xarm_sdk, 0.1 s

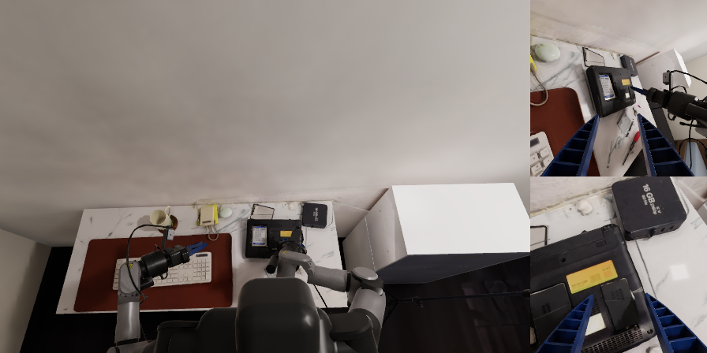R 375 -134 64, 55 -20 -81, -36 -93 -1, 62. L 342 245 214, 44 -81 -38, -31 -53 79, 46. Camera 53 -17 1366, 46 0 -89, -3 -100 -2
right.set_servo_cartesian([375.0, -134.3, 63.7, -179.0, -35.5, -21.6])
right.set_gripper_position(519)
left.set_servo_cartesian([342.4, 245.1, 214.4, 115.8, -29.1, 15.1])
left.set_gripper_position(382)

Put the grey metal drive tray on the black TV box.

right.set_servo_cartesian([369.1, -126.3, 78.8, -178.2, -35.8, -22.0])
right.set_gripper_position(782)
left.set_servo_cartesian([342.5, 244.9, 214.3, 115.8, -29.1, 15.2])
left.set_gripper_position(374)
